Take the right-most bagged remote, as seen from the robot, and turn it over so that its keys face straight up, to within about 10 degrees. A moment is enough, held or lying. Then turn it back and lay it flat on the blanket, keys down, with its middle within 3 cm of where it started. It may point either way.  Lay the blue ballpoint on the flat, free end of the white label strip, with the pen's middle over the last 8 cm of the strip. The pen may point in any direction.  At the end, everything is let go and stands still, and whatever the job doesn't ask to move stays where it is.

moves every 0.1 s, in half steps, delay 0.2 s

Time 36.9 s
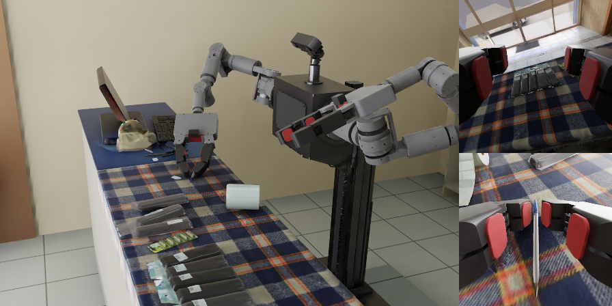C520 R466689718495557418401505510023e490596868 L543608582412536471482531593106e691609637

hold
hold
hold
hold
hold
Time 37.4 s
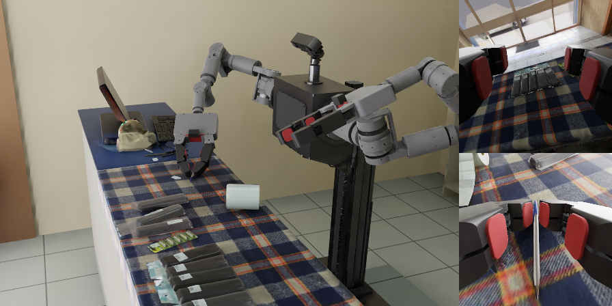C520 R466689718495557418401505510011e490596868 L543608582412536471482531593106e691609637

R500500500500500500507
R500498500500500500509
R500500500500500500514
R501498504500500500521
R502494507500500500521
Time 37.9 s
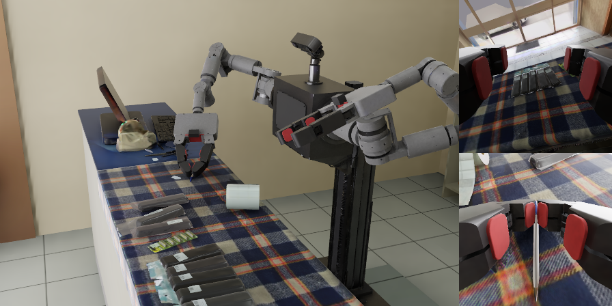C520 R466689718495557418401505510009e490595868 L543608582412536471482531593106e691609637

R502494511
R502498518
R502500518500500500508
R503502516500502500513
R503502510
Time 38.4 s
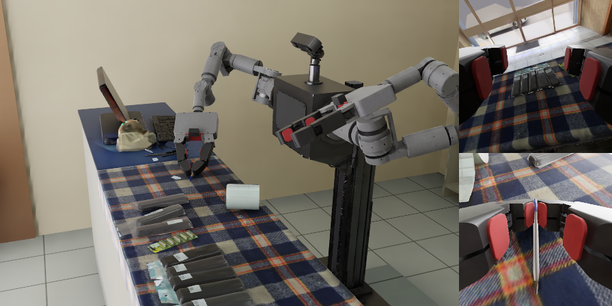C520 R466689721494557418401504510021e492595870 L543608582412536471482531593106e691609637

R501506504
R500506500
R500506500500500500511
R500506500
R500506500
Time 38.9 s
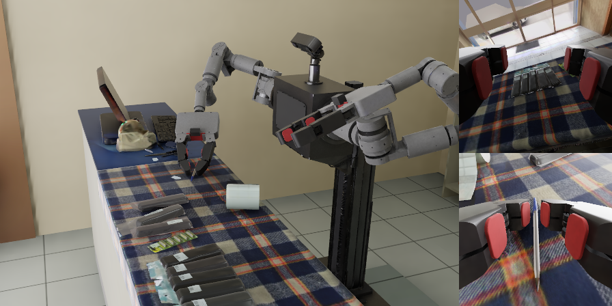C520 R467689722494557418401505511023e493595872 L543608582412536471482531593106e691609637

R499506502
R499506502501500498495
R502506501501500498491
R502506501500500500493
R501506503500500500496
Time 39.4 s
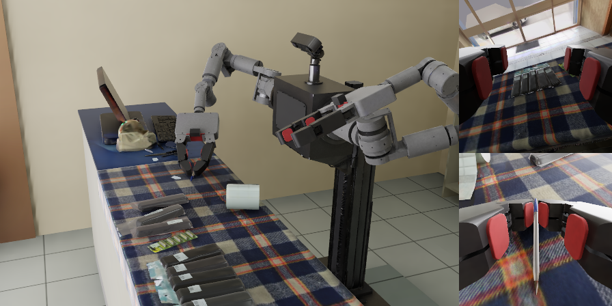C520 R467690722494557418401504510012e493596872 L543608582412536471482531593106e691609637

R499504502
R499506502
R500502500500500500505
hold
hold
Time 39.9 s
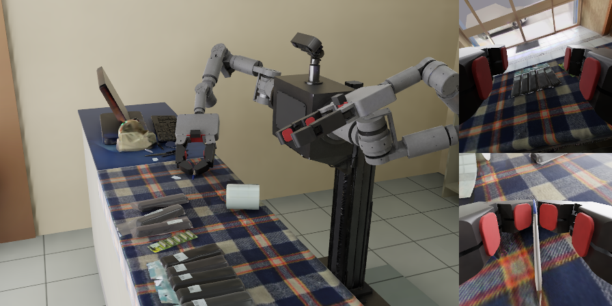C520 R467691722495557418401505510002e493597872 L543608582412536471482531593106e691609637

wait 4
R500496500
R500492500
R500486500
R498480499
R498474499
R501470498
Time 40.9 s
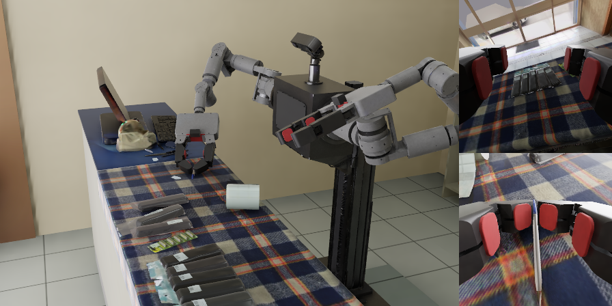C520 R466690723494557418401505511002e494595872 L543608582412536471482531593106e691609637

R501480498
R500480500
R500474500
R502484501
R501494498
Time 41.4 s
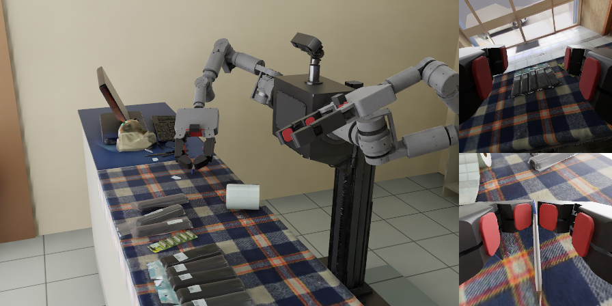C520 R466684723494558418401505511002e496591871 L543608582412536471482531593106e691609637

hold
hold
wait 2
R508496496500496500500
R513494494500494500500
R529490483501484503500
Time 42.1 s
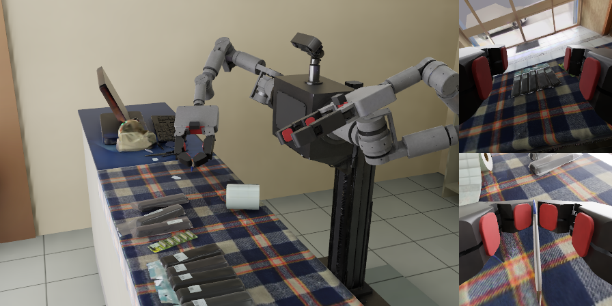C520 R467683722495557418401505510002e496589870 L543608582412536471482531593106e691609637

R545484474501474503500
R564482463499466502500
R577482457499458504500
R582484455499456504500
R584486456499456502500
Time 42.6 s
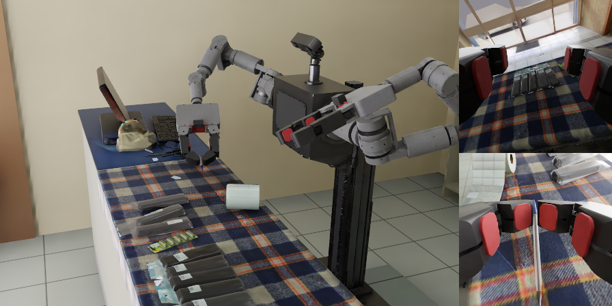C520 R480679715514558419401502484002e491586860 L543608582412536471482531593106e691609637

R582492455501456503500
R584496454501454503500
R584504454500454500500
R589510453500454500500
R586512454500454500500e477520369
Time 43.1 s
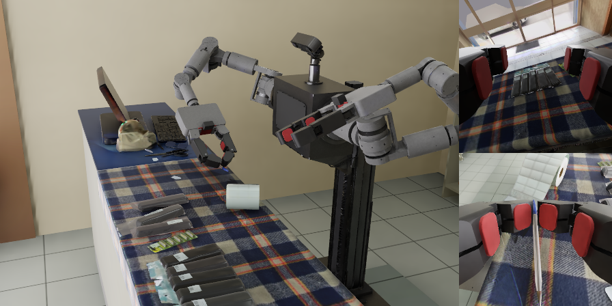C520 R500677702544558432416500446002e480587835 L543608582412536471482531593106e691609637

R586514456500454500500e489528358
R574518460500462500500
R566522469501468498500
R543526479500478500500
R523530489500486500500
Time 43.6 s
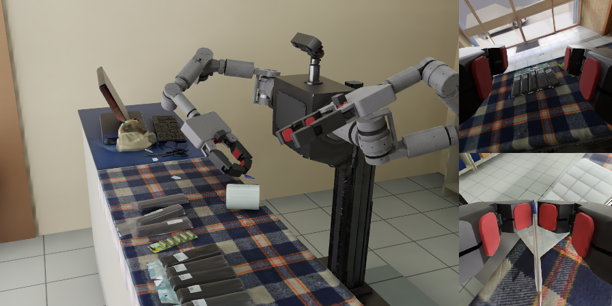C520 R520681692566558452441500419002e476594806 L543608582412536471482531593106e691609637

R514526497501494498500
R504522499
R500514500
R500506500
hold
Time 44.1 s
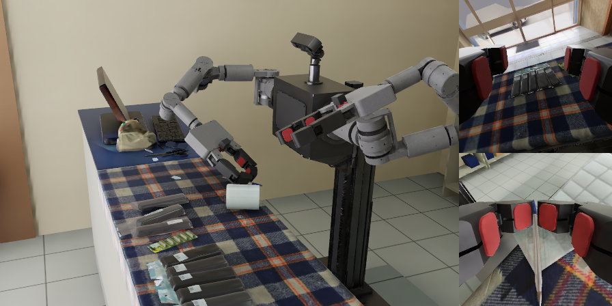C520 R524687690569558456446501416002e476600797 L543608582412536471482531593106e691609637

hold
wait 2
R500500500499500502522
R500498500500500500522
R500496500500500500512
R500494500500500500516
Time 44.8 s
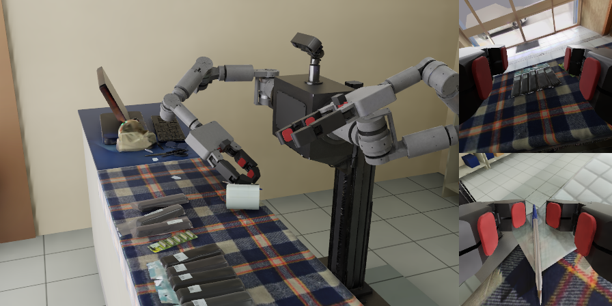C520 R524687691569558457446501416015e476600797 L543608582412536471482531593106e691609637

R500488500500500500505
R499484502
R501474503500500500508
R501464504500500500522
R499450508500500500521
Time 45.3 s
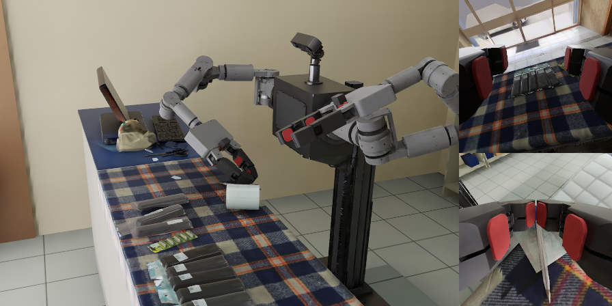C520 R523684691569558456446500416040e476598797 L543608582412536471482531593106e691609637

R500440513500500500528
R501430520500500500540
R500426523500500500540
R499430525499500502519
R499432525499500502509
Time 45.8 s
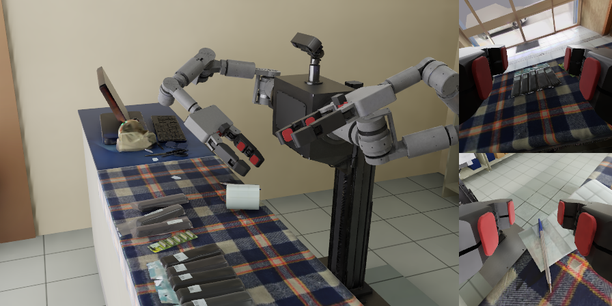C520 R523668695569558456446501416098e479590801 L543608582412536471482531593106e691609637

R499448521
R499466515
R500482506
R499496502
hold
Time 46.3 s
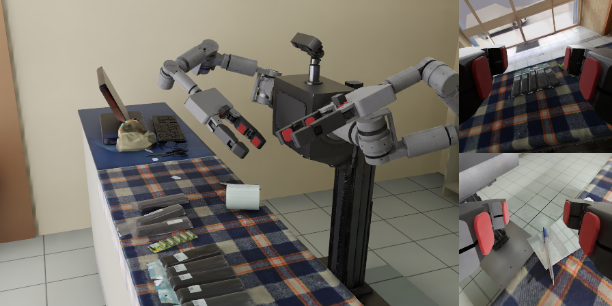C520 R523656699569558456446500416106e481583806 L543608582412536471482531593106e691609637

hold
hold
hold
hold
hold
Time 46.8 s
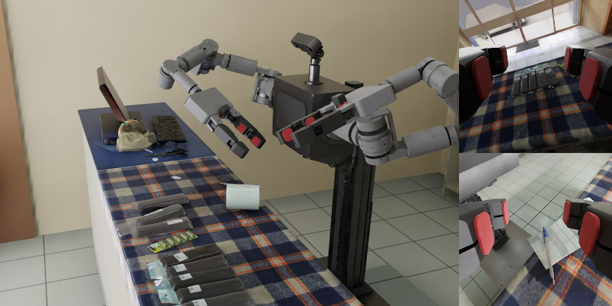C520 R523656699569558456446500416106e481583806 L543608582412536471482531593106e691609637

hold
hold
hold
hold
hold
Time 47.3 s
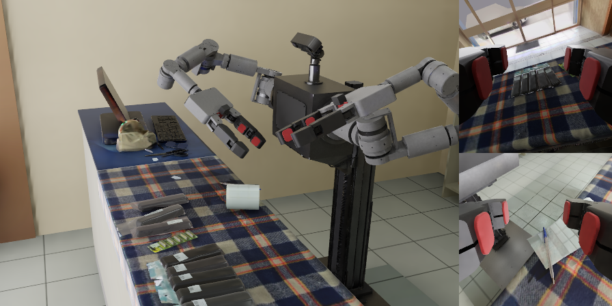C520 R523656699568558456446500416106e481583806 L543608582412536471482531593106e691609637

hold
hold
hold
hold
hold
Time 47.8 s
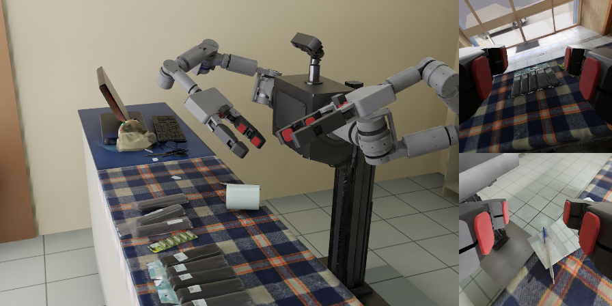C520 R523656699568558456446500416106e481583806 L543608582412536471482531593106e691609637

done
